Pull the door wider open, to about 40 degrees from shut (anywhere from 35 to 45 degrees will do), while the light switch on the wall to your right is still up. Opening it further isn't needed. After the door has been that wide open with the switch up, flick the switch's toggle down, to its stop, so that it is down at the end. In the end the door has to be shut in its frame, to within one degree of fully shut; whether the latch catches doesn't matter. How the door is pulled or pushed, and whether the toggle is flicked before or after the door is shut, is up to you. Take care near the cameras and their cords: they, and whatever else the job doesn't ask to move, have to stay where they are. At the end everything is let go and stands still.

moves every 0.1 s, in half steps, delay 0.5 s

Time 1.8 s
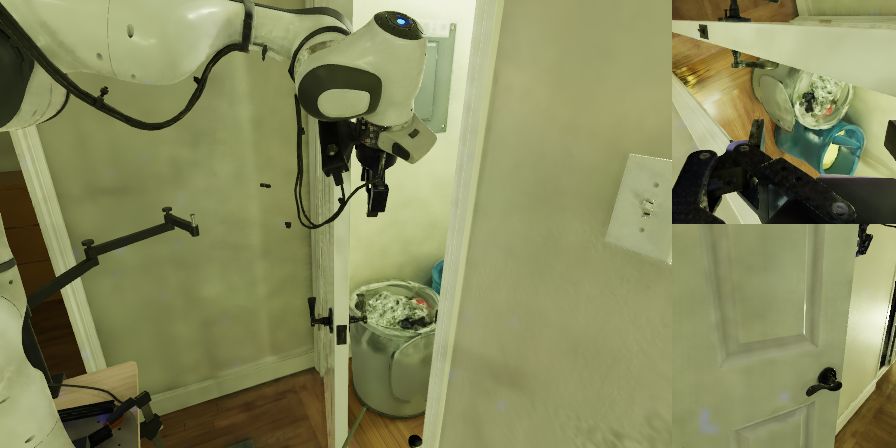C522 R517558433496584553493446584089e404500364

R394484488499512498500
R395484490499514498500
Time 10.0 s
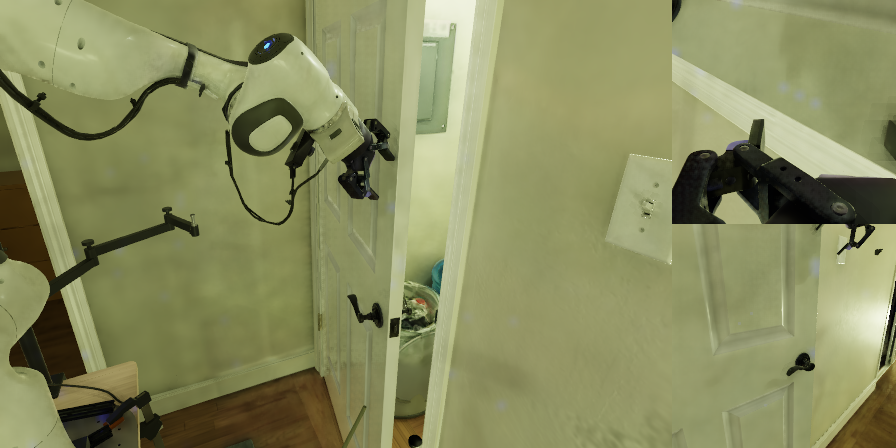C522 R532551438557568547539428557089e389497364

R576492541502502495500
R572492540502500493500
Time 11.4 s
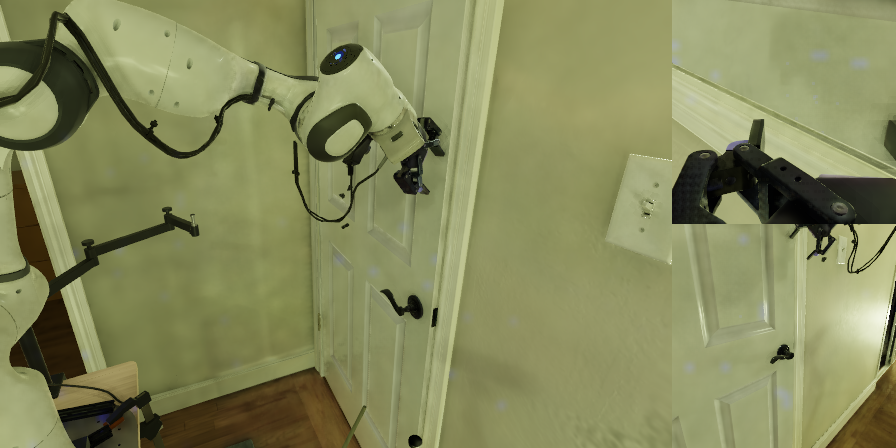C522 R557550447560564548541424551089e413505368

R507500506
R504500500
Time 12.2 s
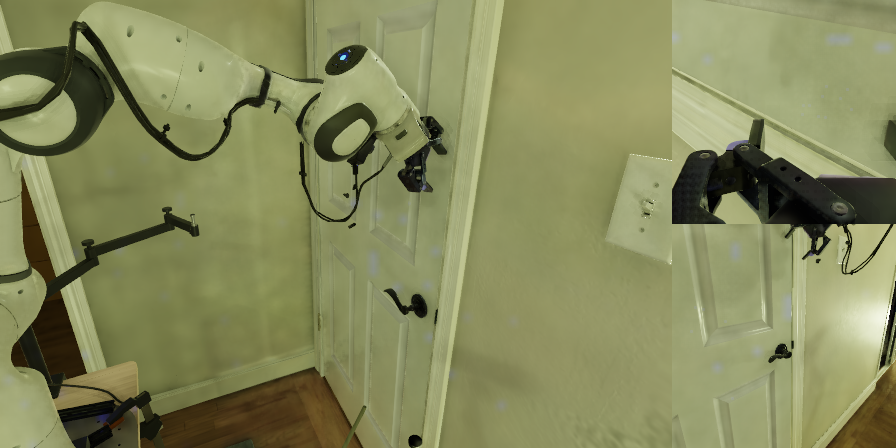C522 R559550450561564548539424552089e416506370

R495500498
R495500498
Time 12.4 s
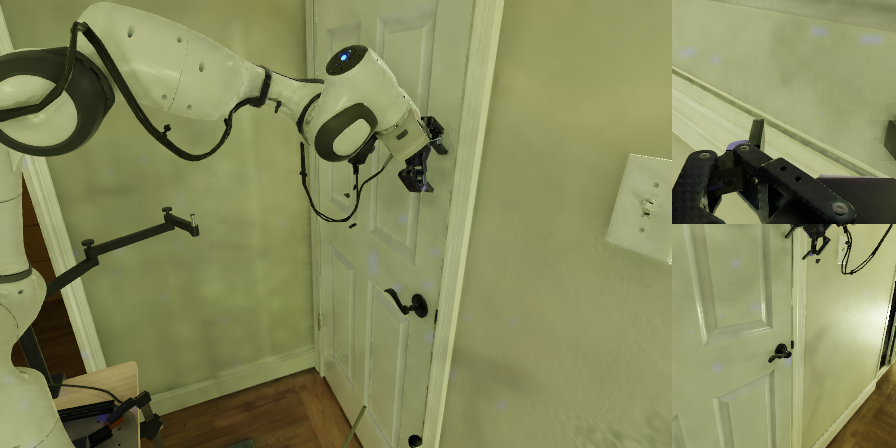C522 R559550450561564547539424552089e416506370

R495500498
R495500498
R495500498
R495502498
R495502498
R495502498
R495500498
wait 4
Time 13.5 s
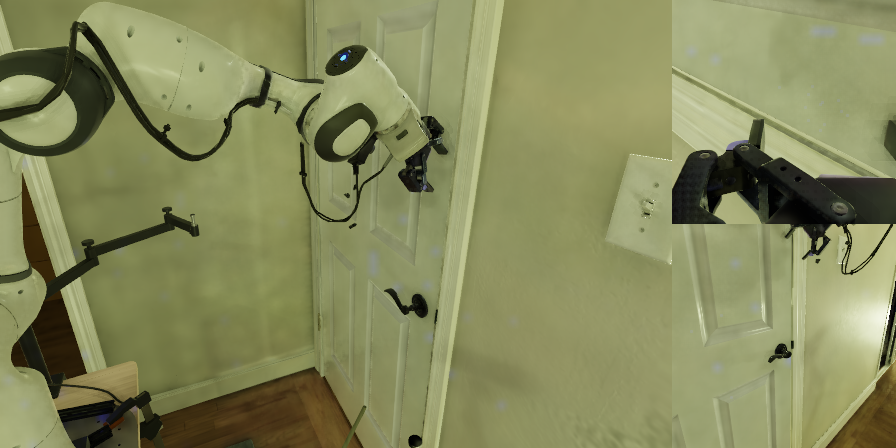C522 R559550450561564547539424552089e416506369

hold
hold
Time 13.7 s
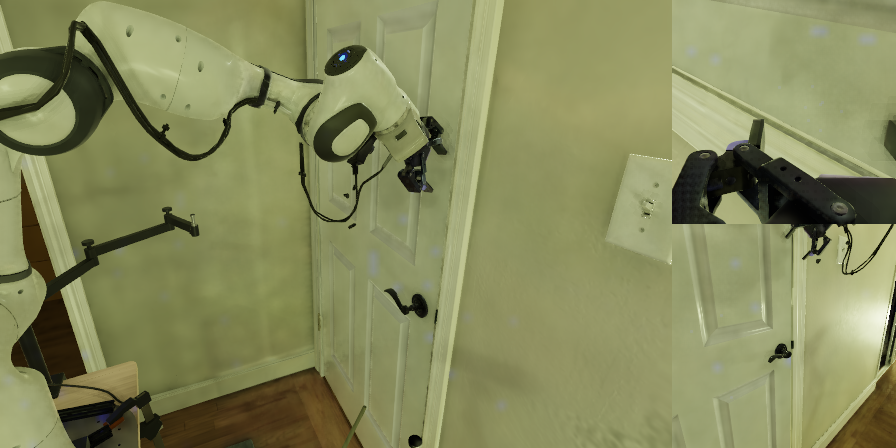C522 R559550450561564547539424552089e415506369

R483500474502502499500
R465500449504504499500
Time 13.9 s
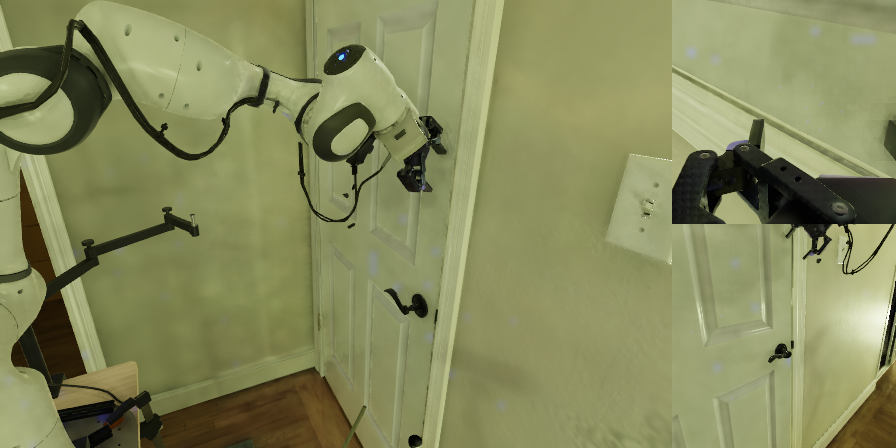C522 R558550450561564547539424552089e415506369

R450498406507506495500
R439496374508508493500
R465494342508512488500
R495492324511516485500
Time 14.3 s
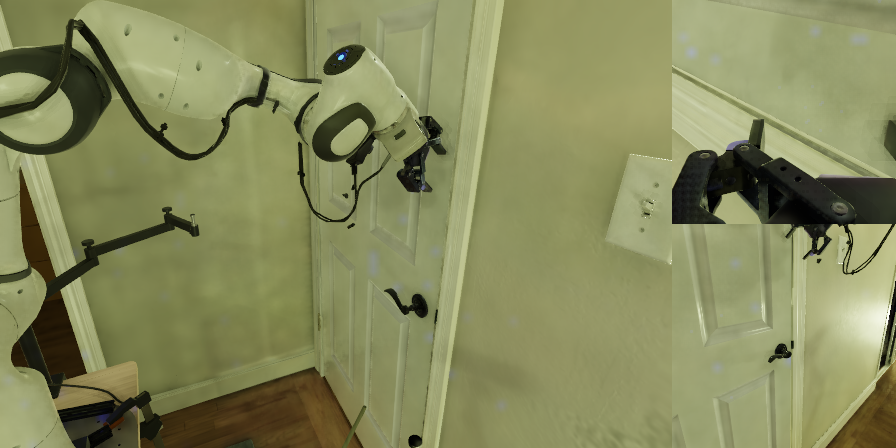C522 R558550449561563547539424552089e414505369

R528492321513518484500
R554494326512520482500
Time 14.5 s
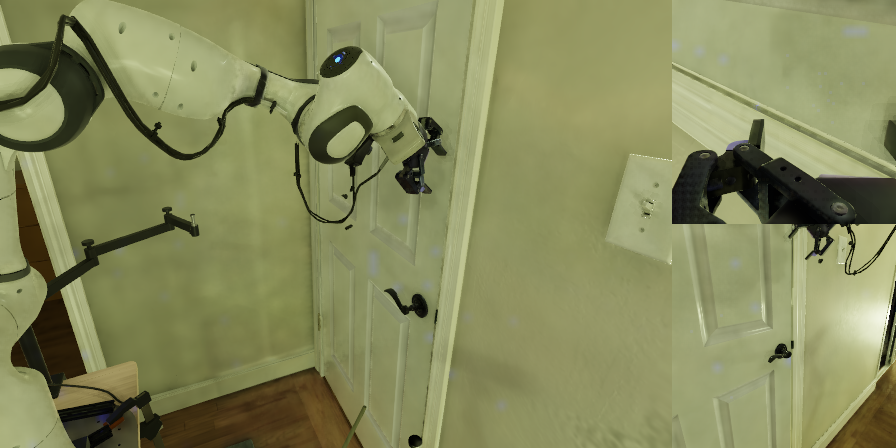C522 R557550445563562548540422549089e411504368

R571492332514520481500
R581490336514518481500
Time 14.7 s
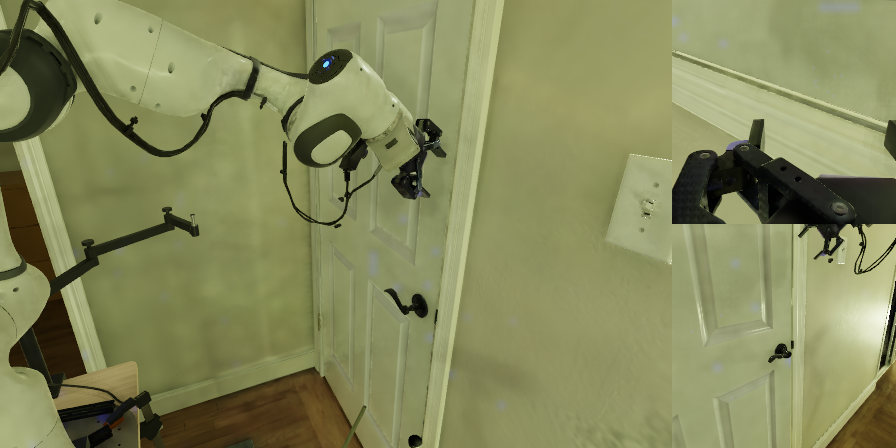C522 R554549434566559548540420544089e406501365

R590484342516518481500
R602480345517516478500
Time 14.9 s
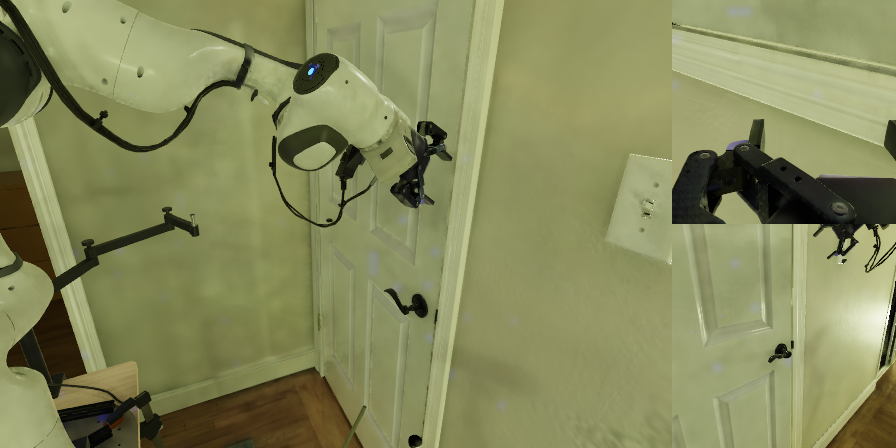C522 R556548415572553545539416536089e401500363

R607480352518514480500
R609480358517514478500
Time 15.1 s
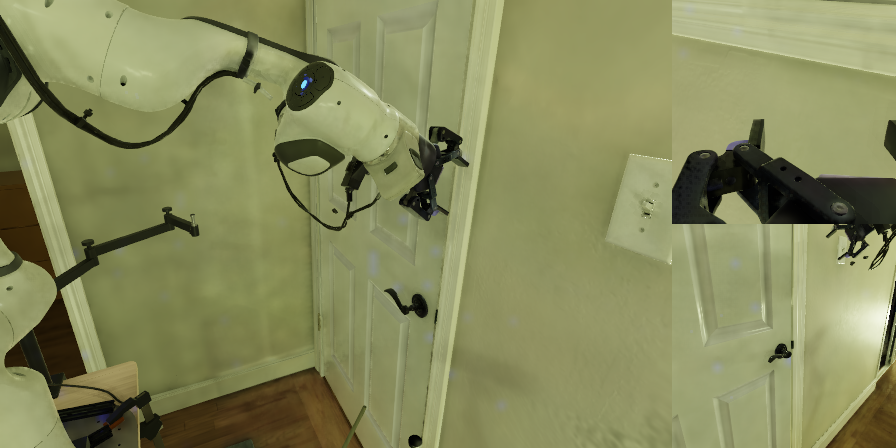C522 R560548401577549542539413530089e401499361

R615480383516512481500
R618480408514510481500
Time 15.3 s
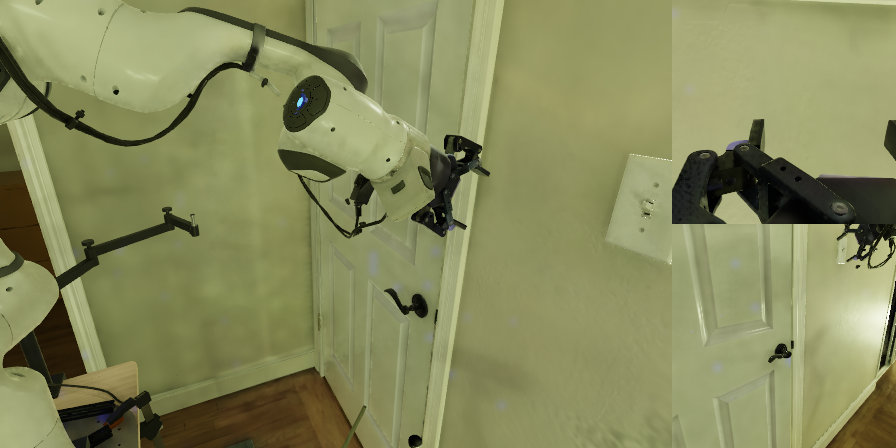C522 R563548390580545539538411526089e403500360

R624482449509504486500
R627486480504498488500
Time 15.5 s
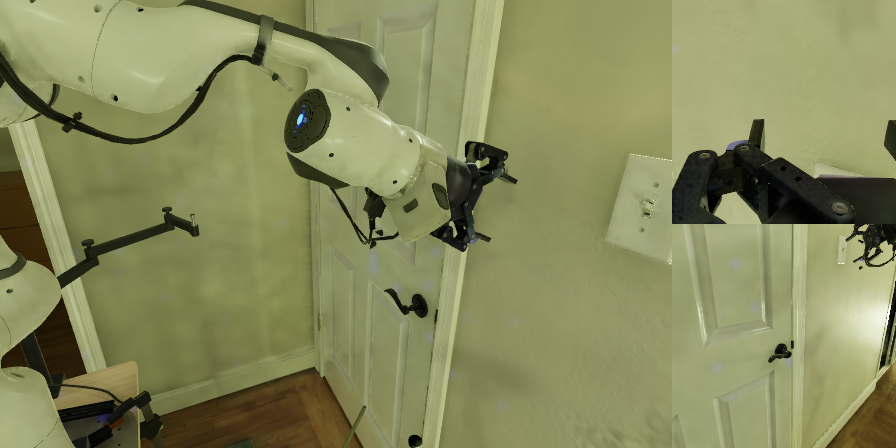C522 R568547378584540536536409519089e406501358

R615488502503496490500
R599490510502496493500
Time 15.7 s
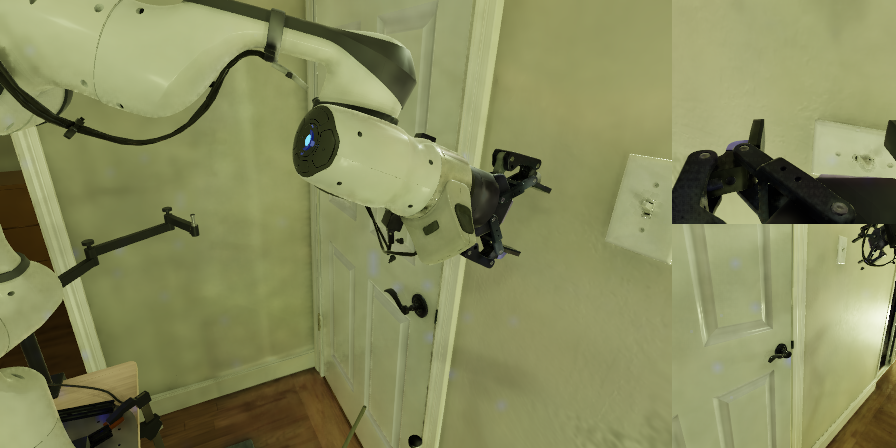C522 R574547366587536533533407513089e410502356

R573492512502496495500
R552490512500496496500
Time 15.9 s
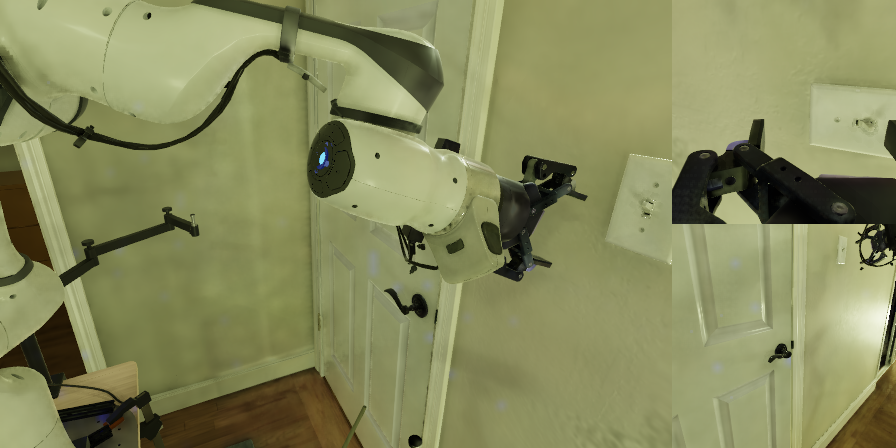C522 R580546359589533531532406510089e415504354

R538490509
R531490507
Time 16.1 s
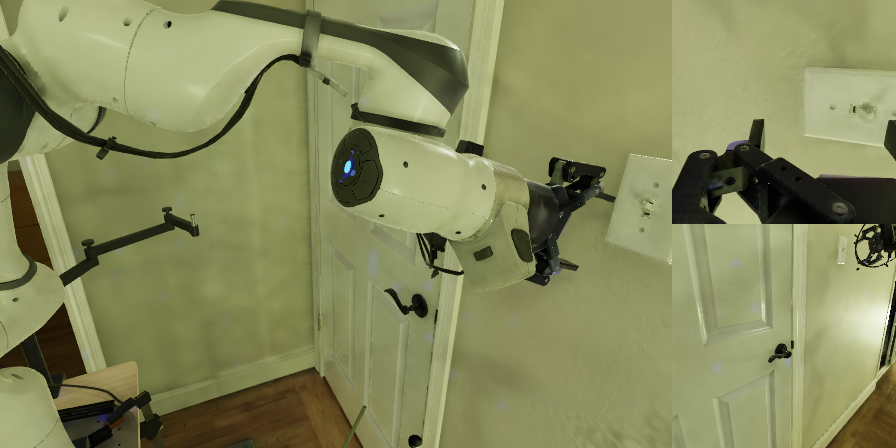C522 R586546358590531531530405510089e420507354

R526490507
R524492508
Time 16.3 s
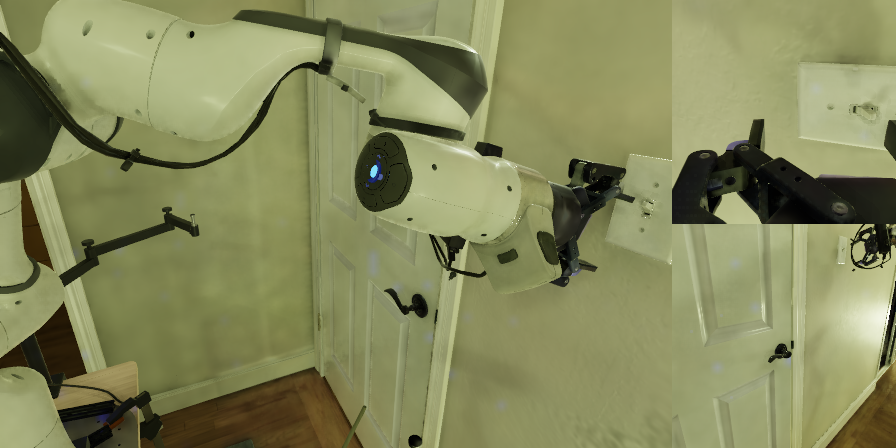C522 R591546359590531532529405509089e424510353

R523496508
R517498506
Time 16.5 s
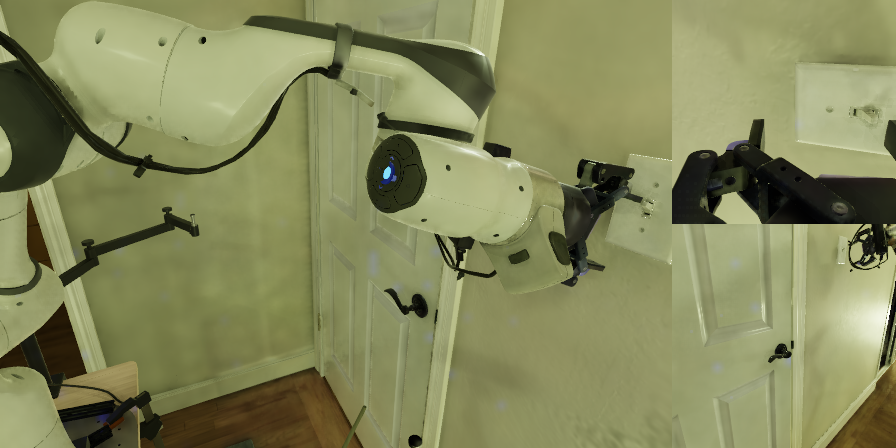C522 R592546359590531532529405510089e426511353

R510498503
R504498500
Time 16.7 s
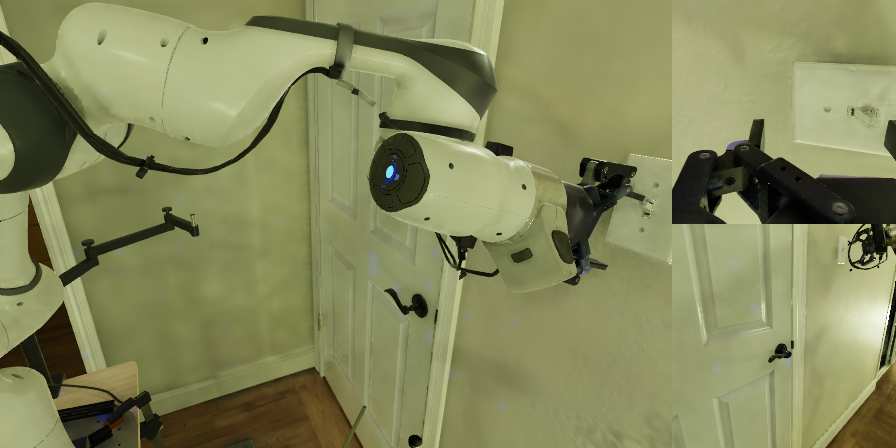C522 R593545359590530532529405510089e426511353

hold
R496496500
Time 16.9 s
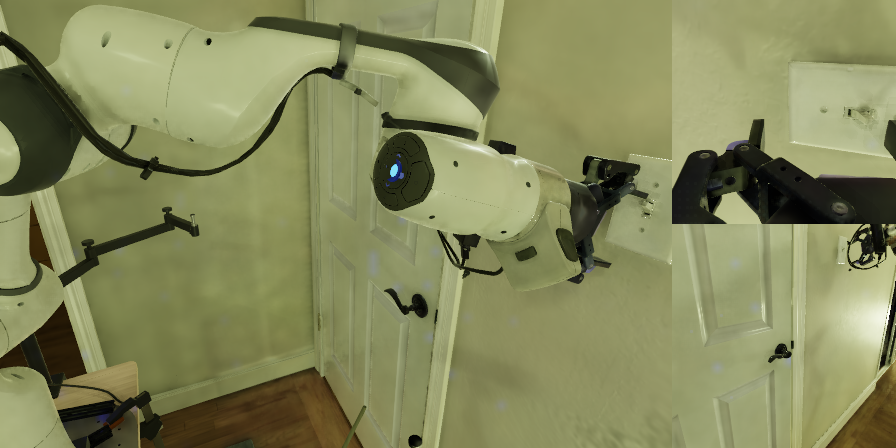C522 R594545359590530532528405510089e427512354

R496498500
R494500500
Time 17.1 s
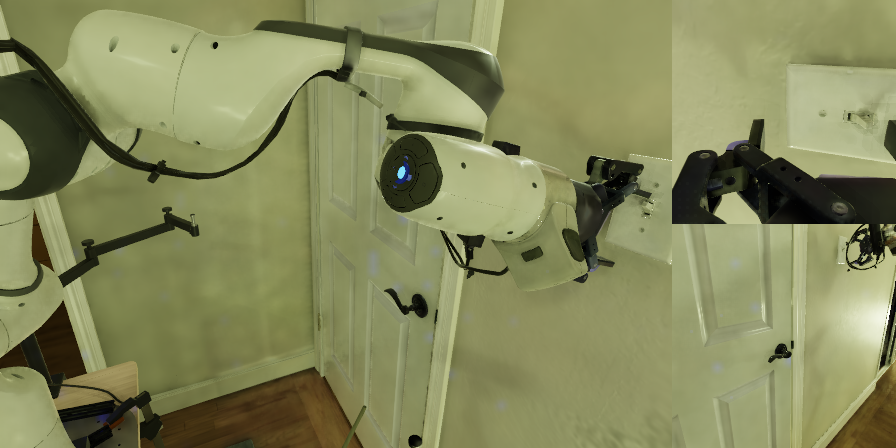C522 R596545360590530533528404510089e429513354

R494500500
R494500500
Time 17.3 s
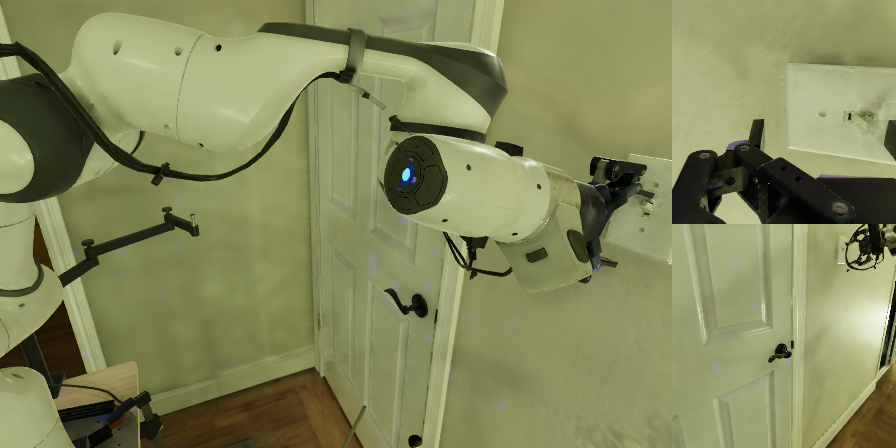C522 R596545360590529533527404510089e429513354

R494500500
R494500500
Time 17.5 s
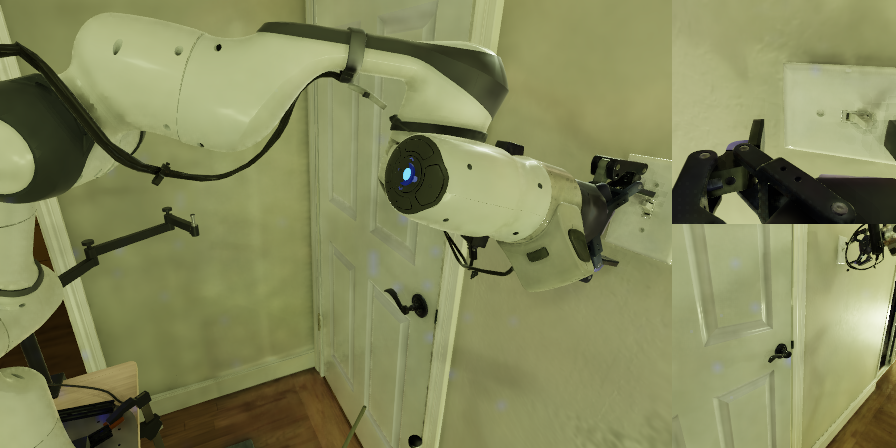C522 R596545360590529533527404510088e429513354

R494500500
R494500500
R494500500
R494500500
R496502500
R496502500
R496504500
R497502499
R498502501
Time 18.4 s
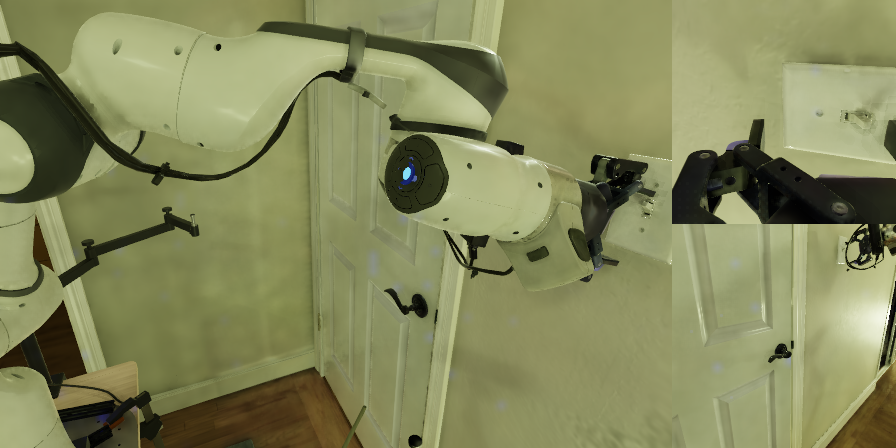C522 R596544360590529533527404510088e429513354

hold
hold
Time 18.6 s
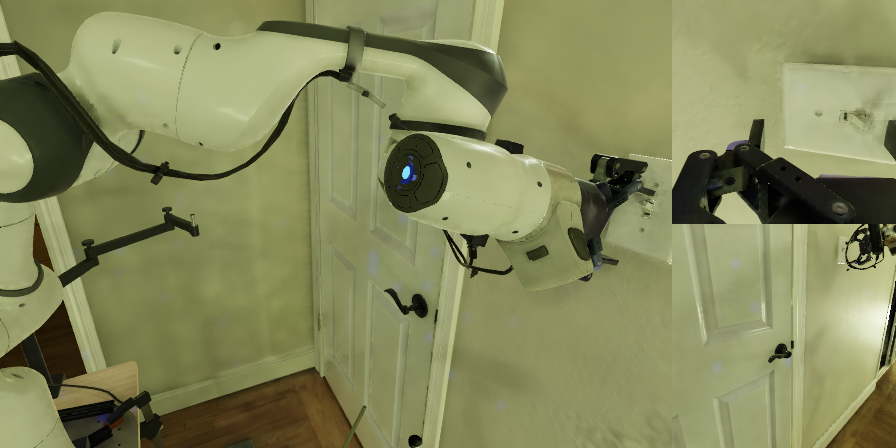C522 R596545360590529533527404510088e429513354

hold
R512500504
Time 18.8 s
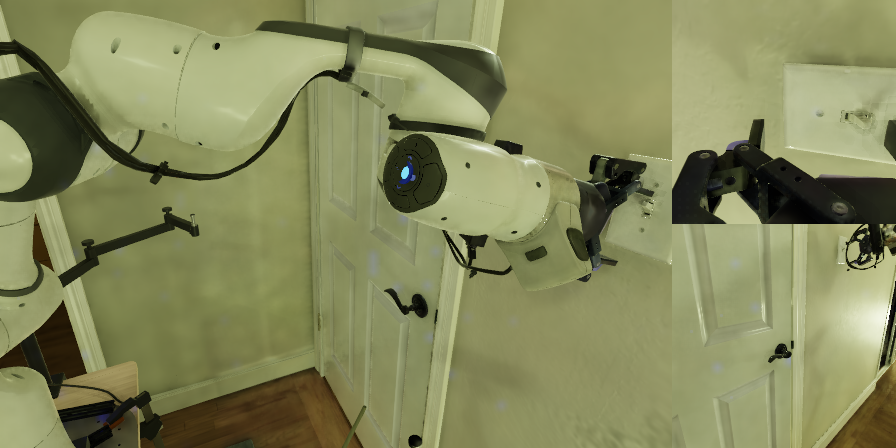C522 R596545360590529533528404510088e429513354

R522502506
R526504507
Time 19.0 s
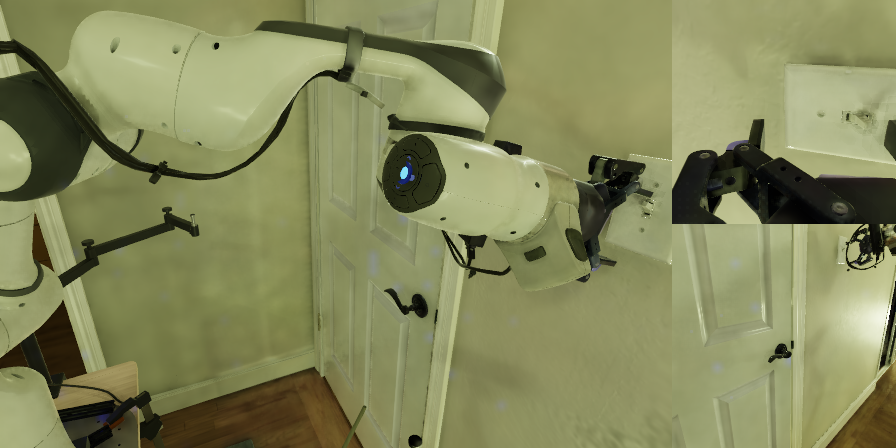C522 R596545360590529533528404510088e429513354

R529506508
R529506508
R528504506
R527500502
R528498500
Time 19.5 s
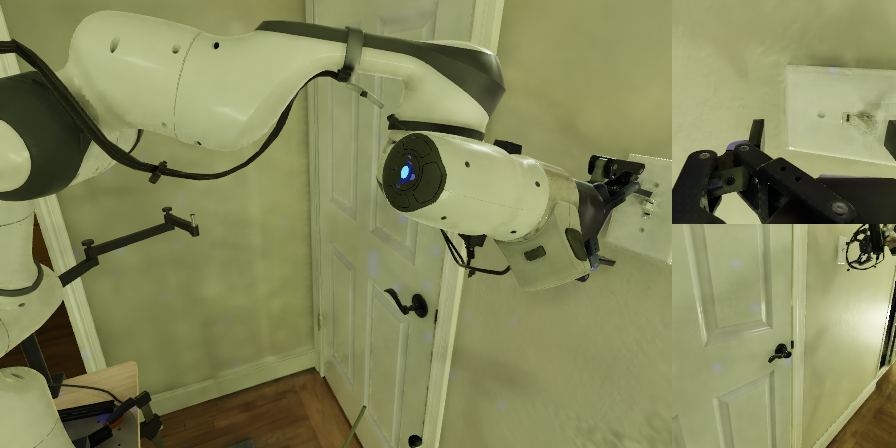C522 R596545360589530533528405510088e429513354

R526496500
R526498500
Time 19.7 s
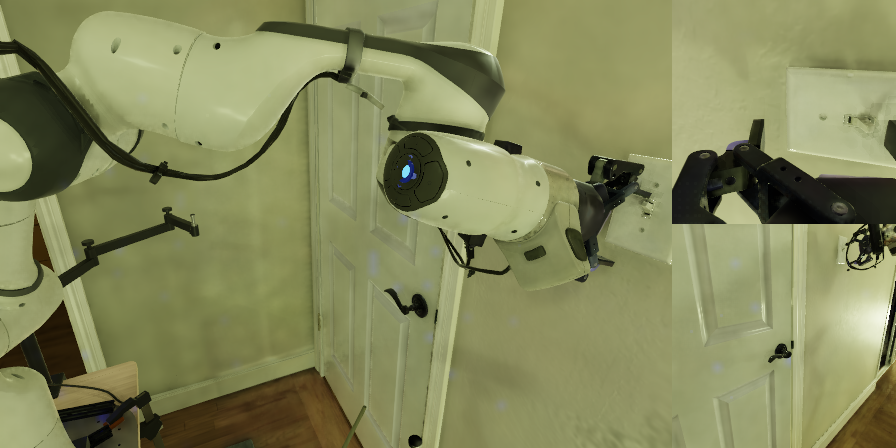C522 R596546361589530534529405510088e429513354

R524498501
R519496499
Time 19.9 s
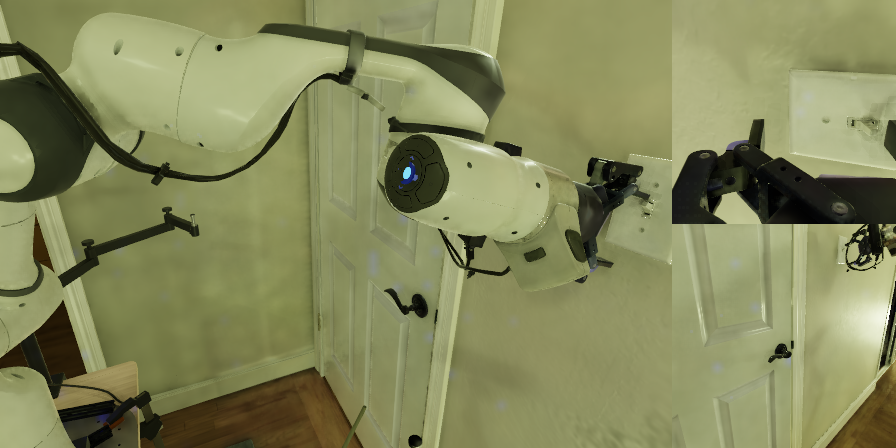C522 R596546361589531534529405510088e429513354

R512496497
R505494496
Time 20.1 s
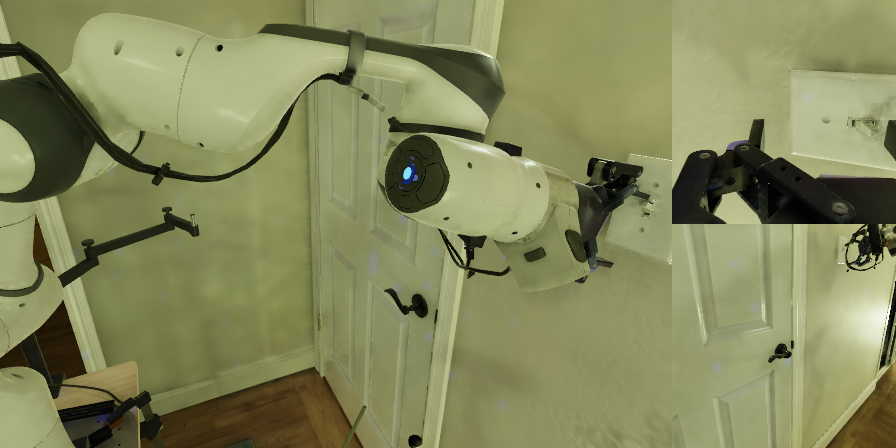C522 R596546361589530534529405510088e429513354

R501494497
R497496497
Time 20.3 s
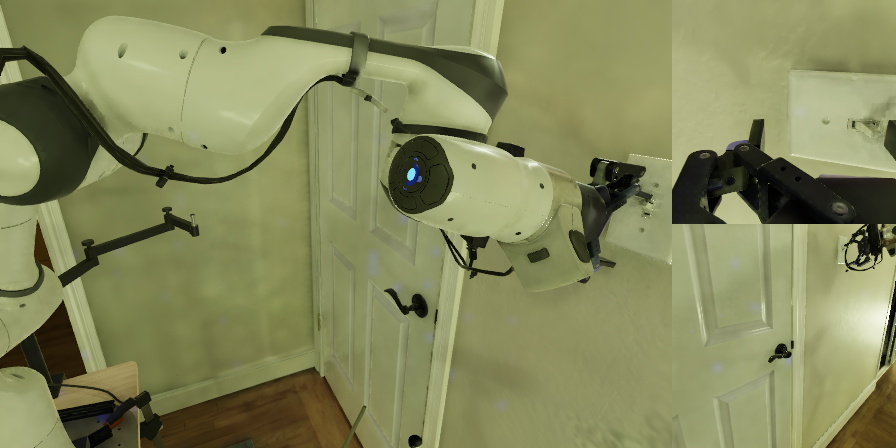C522 R598546361589530534528405510088e431514354

hold
R496502500
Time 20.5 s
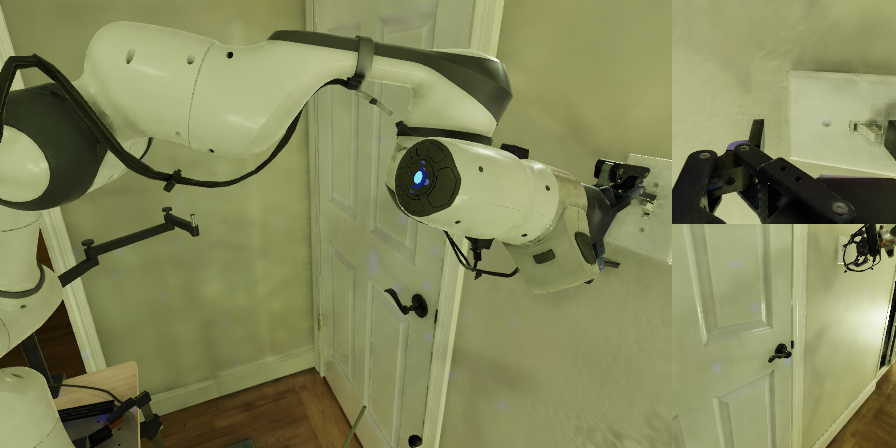C522 R599546362589530534528404510088e432515354

R496502500
R496502500
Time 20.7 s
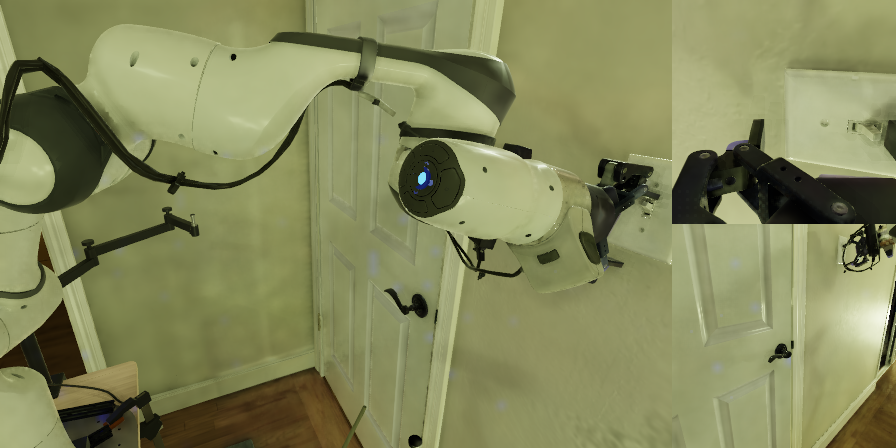C522 R600546361590529534527404510088e432516354

R496502500
R496502500
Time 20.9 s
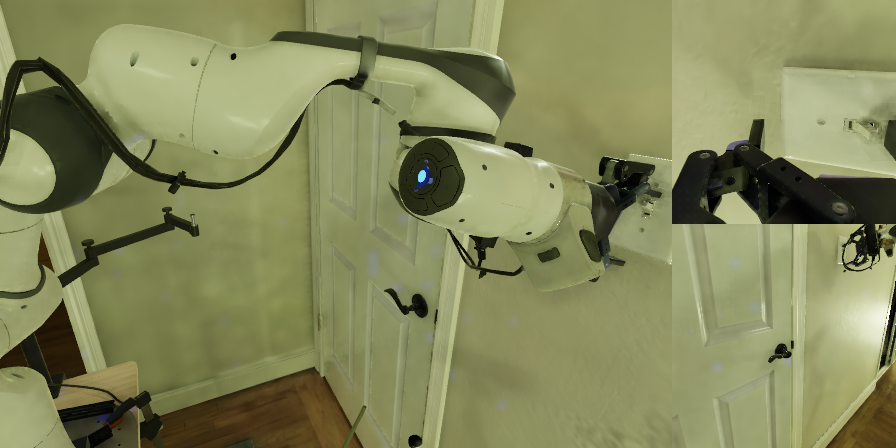C522 R600545361590529533527404510088e432516354

R496502500
R496502500
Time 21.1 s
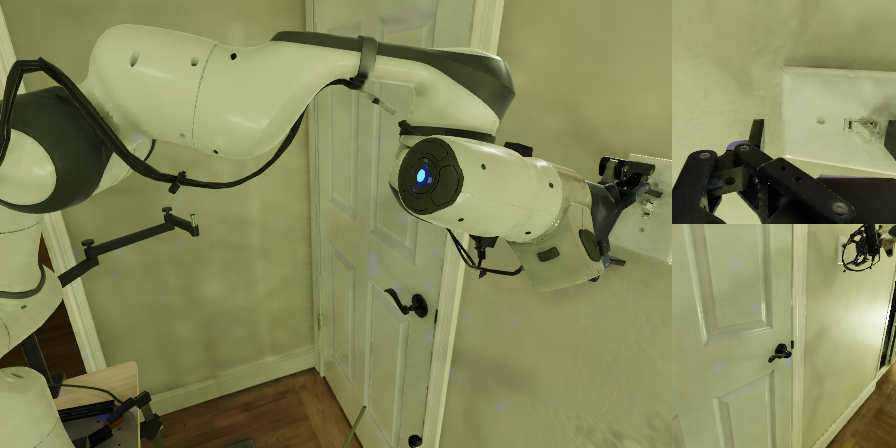C522 R600545361590529533527404510088e432516354

R496502500
R496502500
R496502501
R496502501
R496502501
R496500501
R496506501
R496510501
R496518500
R496522500
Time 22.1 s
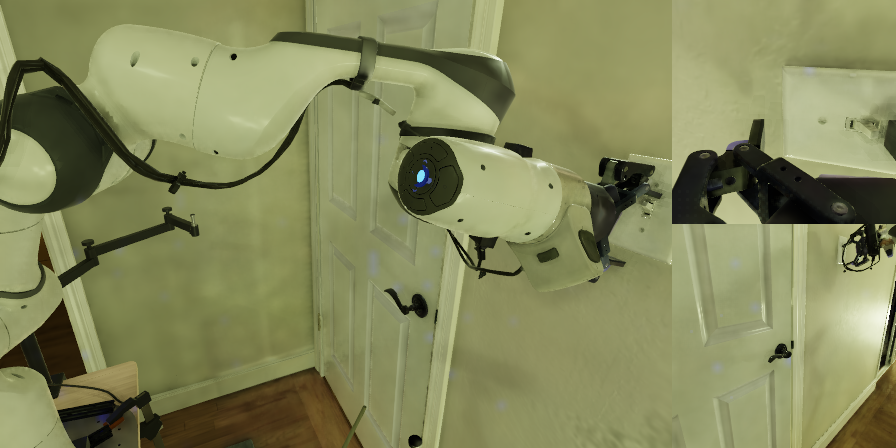C522 R600546361590529533528404510088e432516354

R496524500
R495530498
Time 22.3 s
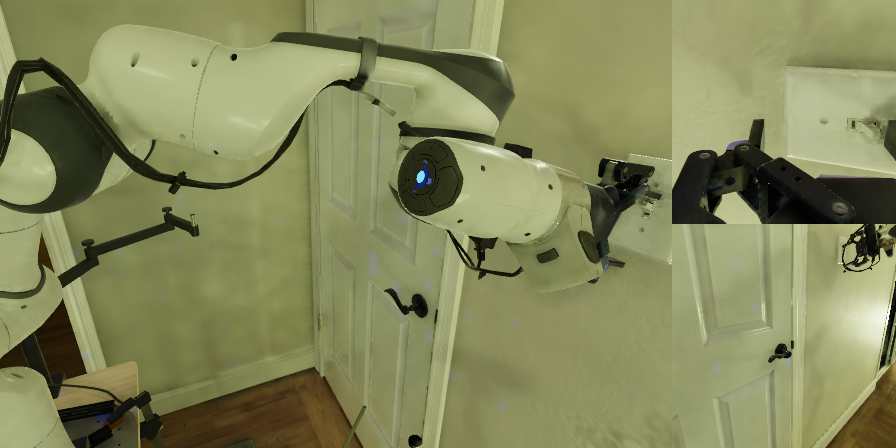C522 R600546361590529533528404510088e432516354

R493536498
R492540497
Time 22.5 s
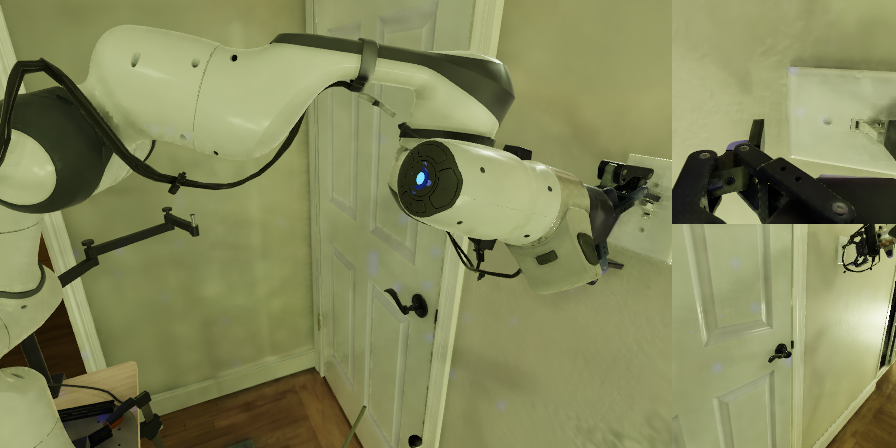C522 R599547361589530533528405510088e432516354

R495536498
R495528498
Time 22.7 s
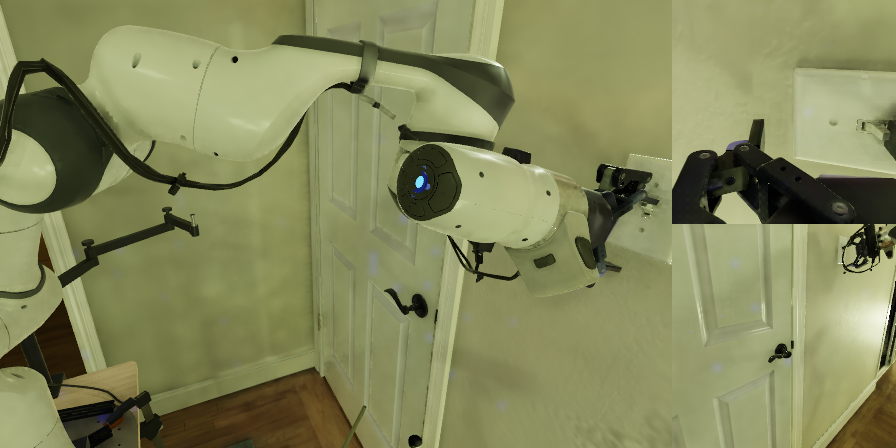C522 R599548361590530533528405509089e432516354

R483518494
R467514487
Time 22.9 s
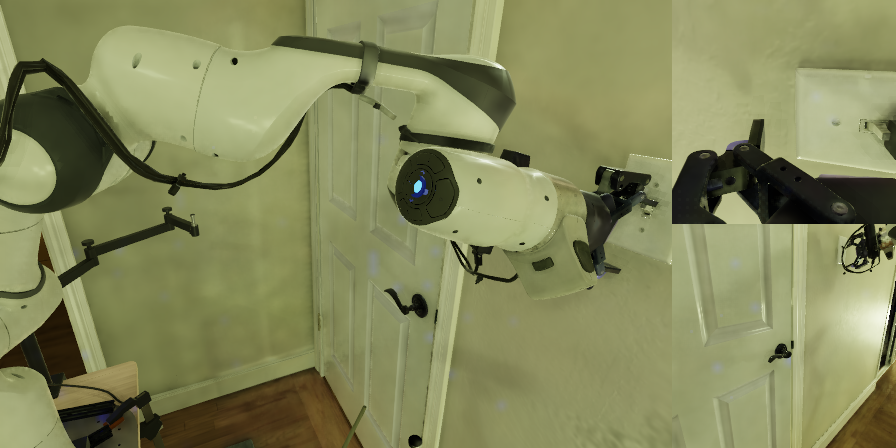C522 R599549361590529533528404509089e432516354

R446510478
R429500472
